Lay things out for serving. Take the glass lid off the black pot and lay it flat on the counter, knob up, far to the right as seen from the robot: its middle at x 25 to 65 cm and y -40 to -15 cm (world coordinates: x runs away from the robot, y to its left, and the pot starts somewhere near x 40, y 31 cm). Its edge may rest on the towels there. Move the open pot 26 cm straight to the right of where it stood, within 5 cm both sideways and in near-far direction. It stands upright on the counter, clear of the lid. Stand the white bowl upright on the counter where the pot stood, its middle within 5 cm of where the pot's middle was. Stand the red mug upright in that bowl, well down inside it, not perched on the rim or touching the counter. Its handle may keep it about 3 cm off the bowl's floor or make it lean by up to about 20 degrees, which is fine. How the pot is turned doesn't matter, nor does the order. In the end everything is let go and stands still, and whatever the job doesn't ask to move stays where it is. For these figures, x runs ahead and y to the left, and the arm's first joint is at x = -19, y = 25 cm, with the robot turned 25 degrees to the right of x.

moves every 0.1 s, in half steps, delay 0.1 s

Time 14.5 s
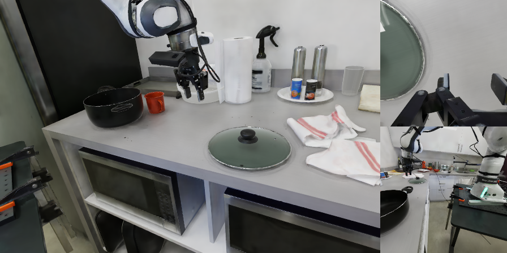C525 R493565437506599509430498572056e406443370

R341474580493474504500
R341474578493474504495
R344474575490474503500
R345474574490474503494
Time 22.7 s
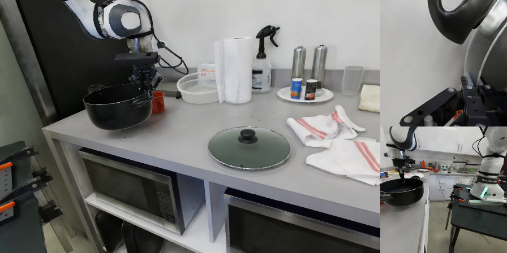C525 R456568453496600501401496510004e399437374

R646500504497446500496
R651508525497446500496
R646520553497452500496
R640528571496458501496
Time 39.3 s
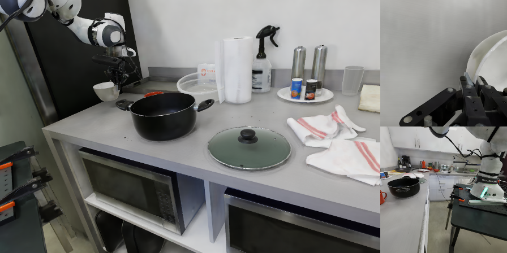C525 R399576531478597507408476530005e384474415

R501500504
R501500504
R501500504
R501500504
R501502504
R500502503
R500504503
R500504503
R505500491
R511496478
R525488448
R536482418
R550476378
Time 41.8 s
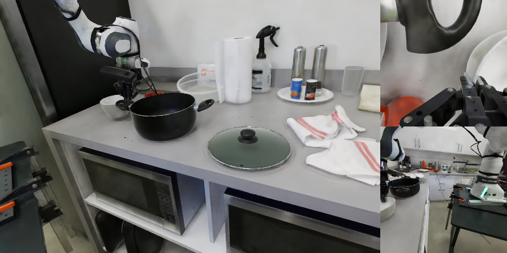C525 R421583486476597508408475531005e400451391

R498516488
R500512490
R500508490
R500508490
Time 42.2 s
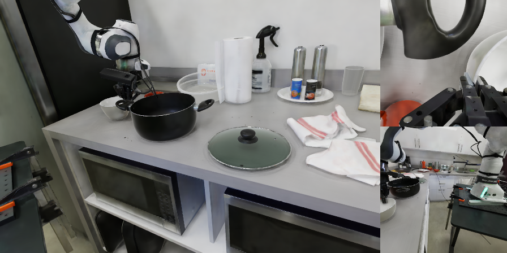C525 R421585486476597508408475531005e400452391

R500508490
R500506490
R501504492
R501500494
R501500494
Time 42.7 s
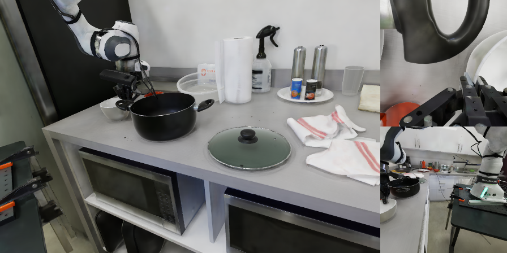C525 R421585486477597508408475530005e400452391

R501500494
R501500494
R502500493
R502500493
R501500494
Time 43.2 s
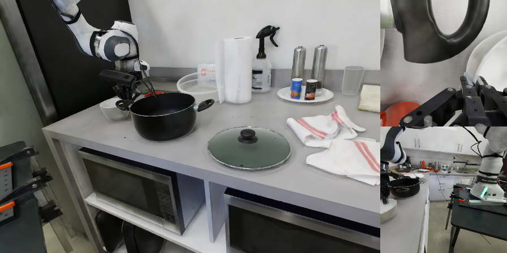C525 R421585485478597508408476530005e400451391

R502500496
hold
hold
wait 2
R500500500500502500530
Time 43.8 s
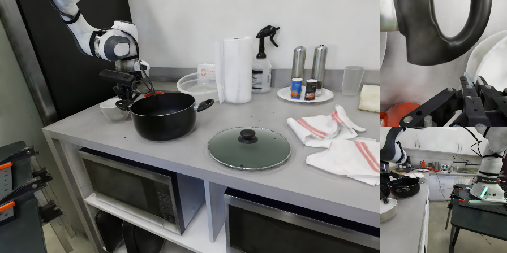C525 R421585485478597508407476530005e399451391

R500500500500502500530
R500498500500502500529
R498498501500502500519
R500486500500502500509
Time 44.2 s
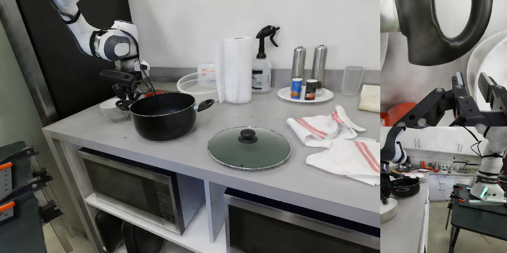C525 R421585485478597508408477530030e399451391

R504472499
R513442500
R517416499
R535396523494500492500
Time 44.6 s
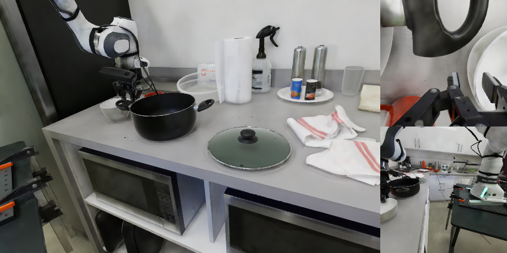C525 R423581485480598508407478530035e398449391

R548386548490498482500
R555402576487498475500
R559424594486498470500
R553454592487498472500
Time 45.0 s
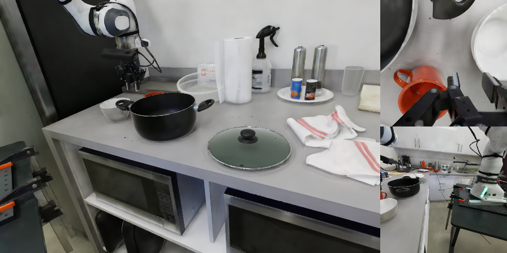C525 R431565491490599505405489531035e394444391

R549476584488498476500
R541496565490498485500
R537510550492500491500
R528518531495500497500
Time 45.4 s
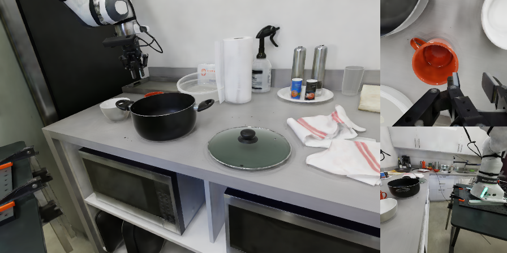C525 R437556502505600501404504529035e389447398

R519520520
R513518513
R507516512
R503514510
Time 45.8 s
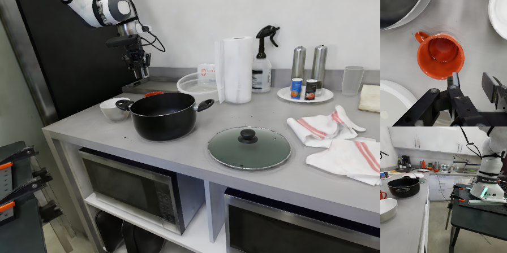C525 R439557504506600500405505530035e389450400

R505512512
R505506512
R505500509
R504496505
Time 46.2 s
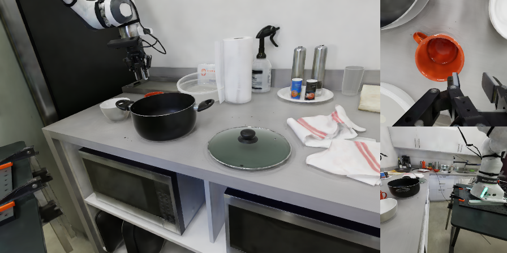C525 R439560505505600498405505530035e390452402

R501494502
R499496498
R497498497
R497500497
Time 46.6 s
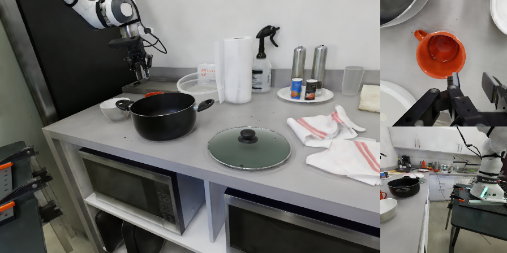C525 R440559505505600499405505530035e390453402

R497500497
R497500497
R497500497
R497500497
R497500497
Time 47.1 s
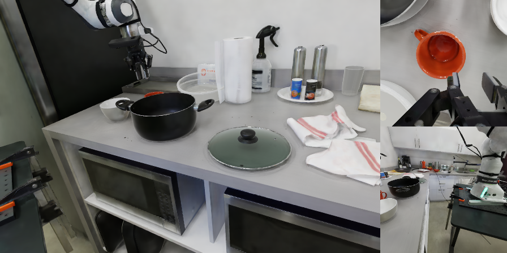C525 R439560505505600498404505529035e390453402

R497500497
R497500497
R497498497
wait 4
R499508498
R500520497
R501546494
R505570496502498499500
R508590501
R514604507
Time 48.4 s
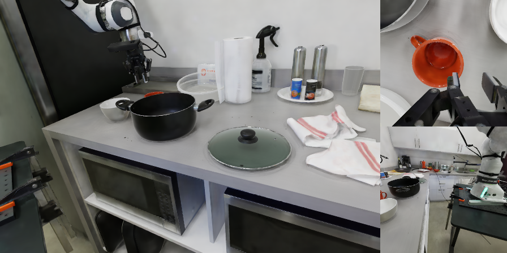C525 R438564503504600497404504529035e390454402

R516600510
R517590512
R518566516
R518546519505500496500
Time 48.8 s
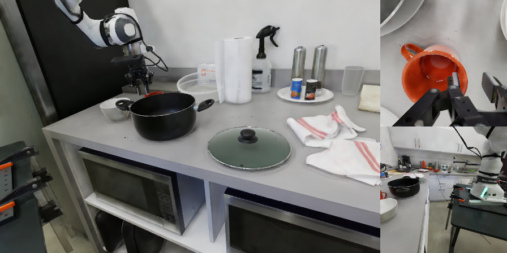C525 R438578501503600497404504528035e392459404

R518528522505500496500
R519518523505500496500
R519514523506500495500
R518512522503500495500
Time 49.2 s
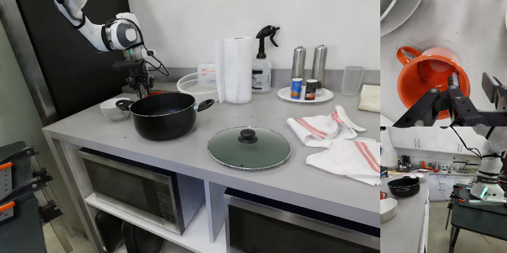C525 R438581501503600497404503528035e393462405

R517514520503500495494
R517514520503500495494
R514514517505500496466
R510512512503500497470
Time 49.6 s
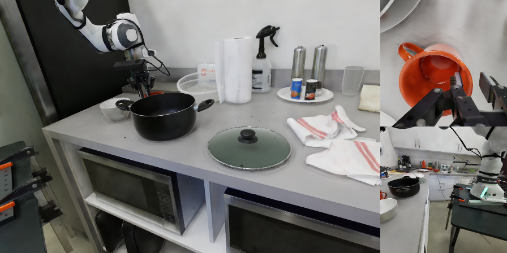C525 R439582503504600498404504528027e393463405

R506506508502500499473
R503500503502500499484
R501496502500500500493
R499496498500500500493
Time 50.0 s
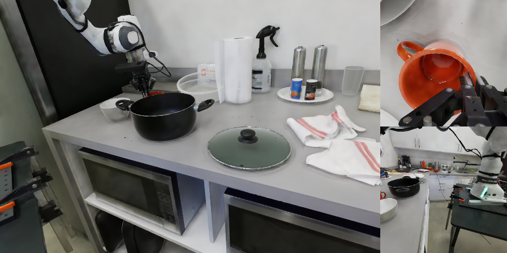C525 R440583504505600499404505528007e393465406

R499496498500500500493
R499498498
R499498498
R499498498
R499498498
R499482498
R499468498
R497436497
R496408495
R492396491
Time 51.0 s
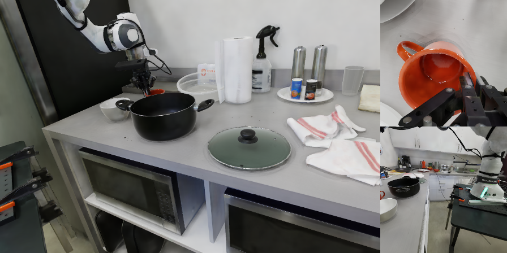C525 R442579505506600501404506528007e393463406

R486396483495500504493
R479418478494500505493
R477442475494500508493
R475468476495500509493
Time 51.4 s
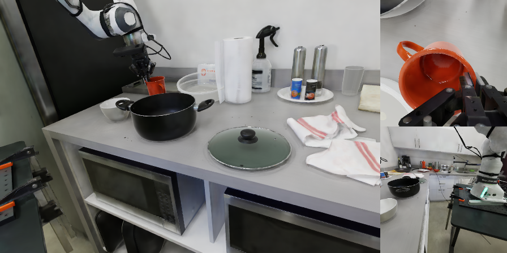C525 R443565507509600501404508528007e391457404

R475486476495502509493
R476494478496502511493
R476496478496502511493
R478494479498502510493
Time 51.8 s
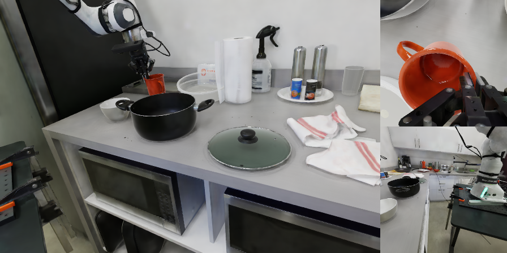C525 R443563506509600500404508528007e390455403

R479492481496500508493
R483490483498500507493
R487490487
R492494491
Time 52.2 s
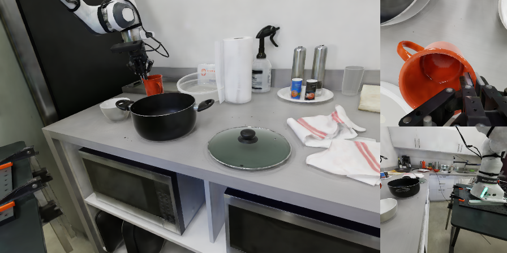C525 R441563505506600499404506528007e391454403

R496498495
hold
hold
R501502504
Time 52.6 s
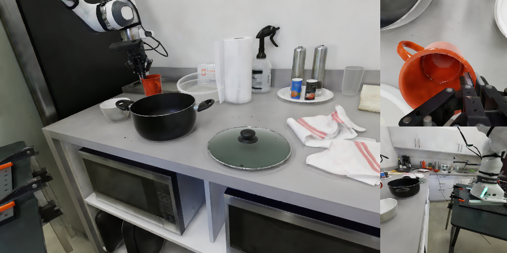C525 R440562503505600499404505528007e391453402

R502502506
R502502506
R504502505
R504502505
R504502505
R504502505
R504502505
R504502505
R504502505
R504502505
R502502506
R501502504
R501502504
R501504504
R500504503
R500502503
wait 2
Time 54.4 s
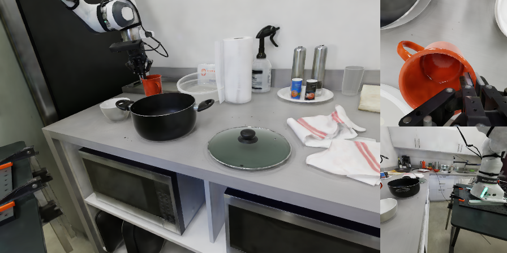C525 R440562504505600499404505528007e390453402

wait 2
R489490496
R476482494
R446462485
R414442475
R372440458
R341446443
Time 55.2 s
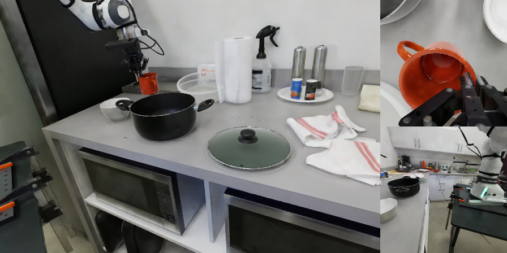C525 R434559506504600500404504526007e388450401

R329472432497506500493
R332496423496506498493
R361510426496506498493
R387516430499506498493
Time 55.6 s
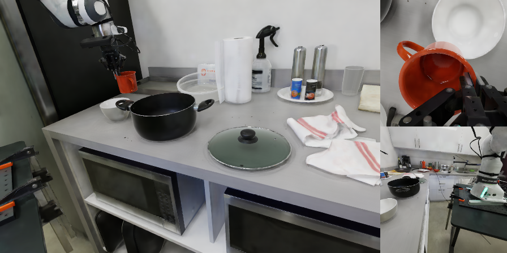C525 R407557502504600499403504525007e380438398

R425510440499508498493
R449502448500508497493
R474494459500506497493
R485490466500506497493
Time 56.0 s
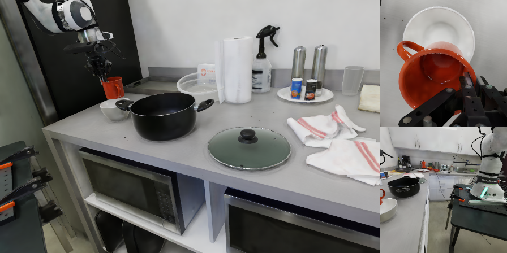C525 R397559498503600499403503526007e376435396

R491490471500506497493
R494490474500506497493
R495490475500506497493
R495492475499506498493
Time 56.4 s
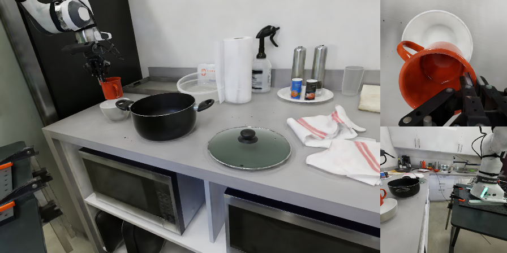C525 R396559497504600499404504526007e375433395

R496492477
R499494483
R501496489
R500500497
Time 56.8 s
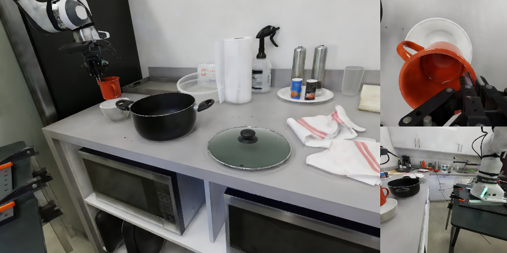C525 R396558494504600499404505528007e374432394

R500502500
R500502503
R501502504
R501502504
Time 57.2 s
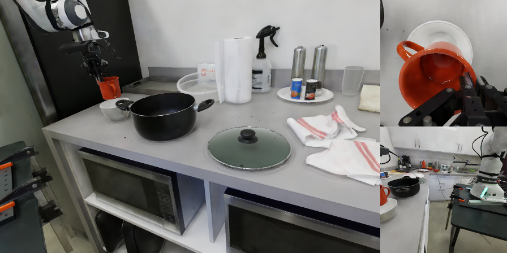C525 R396558494504600499404504528007e374431393

R501502504
R501502504
R501502504
R501502504
R501502504
R501502504
R501502504
R501502504
R501502504
R501502504
R503504503
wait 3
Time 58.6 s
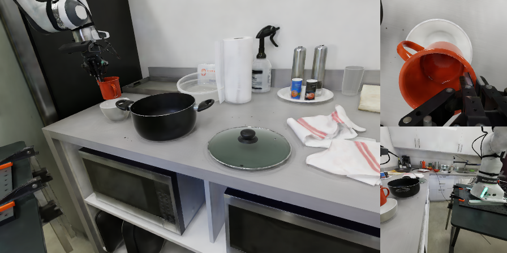C525 R396558494504600499404504528007e375432393

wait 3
R502512499
R502528499
R500548500
R501564502
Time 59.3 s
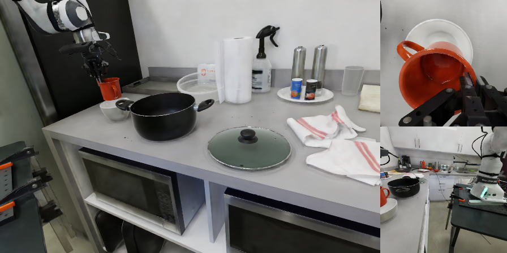C525 R396561494504600498404504527007e376433395

R503566503
R504560505
R504550505
R504542507
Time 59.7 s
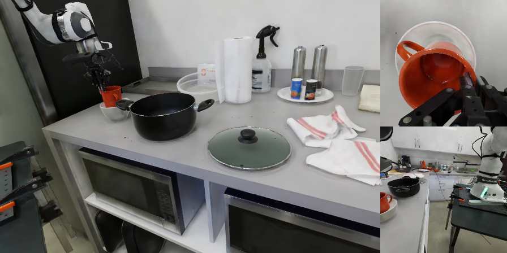C525 R396569493503600498404503527007e378437397

R502534506
R502530506
R502520506
R504512505
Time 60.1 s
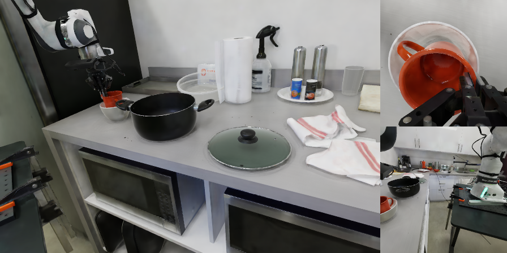C525 R396574494503600498404503527007e379439399

R502506506
R501506504
R501506504
R500506503
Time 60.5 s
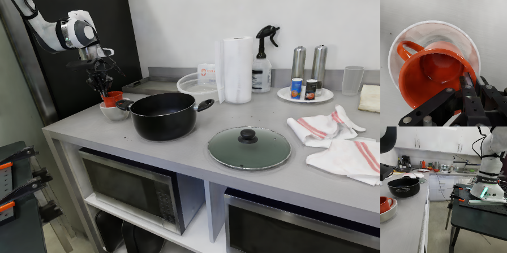C525 R396575494504600498404504528007e379440400

R501504502
hold
hold
hold
